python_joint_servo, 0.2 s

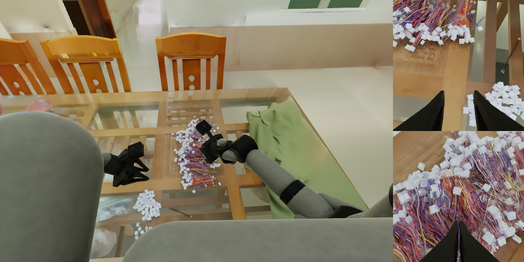R joints -4 15 -33 -98 2 44 -13, 539 26 47, 51 47 -72, 69 -72 1, 2. L joints -17 77 -45 -104 22 -11 -44, 402 223 95, 13 -70 -71, -98 -18 -1, 31. Torso joints 687. Base. Camera 63 58 654, 69 -1 -73, -2 -100 0
right.servo_j([-0.065, 0.257, -0.584, -1.713, 0.038, 0.767, -0.228])
right.gripper.move(0.002)
left.servo_j([-0.289, 1.345, -0.790, -1.810, 0.389, -0.187, -0.767])
left.gripper.move(0.031)
torso.move(0.687)
base.move(0.000, 0.000, 0.000)

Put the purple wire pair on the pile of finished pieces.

right.servo_j([-0.061, 0.250, -0.586, -1.717, 0.040, 0.762, -0.233])
right.gripper.move(0.000)
left.gripper.move(0.032)
